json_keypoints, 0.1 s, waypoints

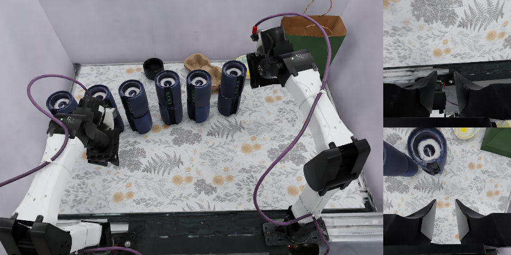R 414 -218 278, 67 8 -74, 16 -99 4, 35. L 208 253 187, 26 -10 -96, -6 -99 9, 34. Camera -178 11 952, 54 -1 -84, -6 -100 -3
{"right": {"points": [333.3, -227.4, 366.2, 409.3, -190.9, 276.5, 417.9, -245.0, 278.6]}, "left": {"points": [177.0, 265.4, 302.1, 206.5, 226.7, 189.1, 209.8, 280.2, 184.5]}}

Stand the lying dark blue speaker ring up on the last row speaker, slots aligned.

{"right": {"points": [316.9, -230.4, 383.5, 396.7, -193.1, 297.4, 405.3, -247.8, 299.5]}, "left": {"points": [178.5, 264.7, 302.1, 207.6, 226.7, 188.8, 210.7, 280.1, 184.4]}}
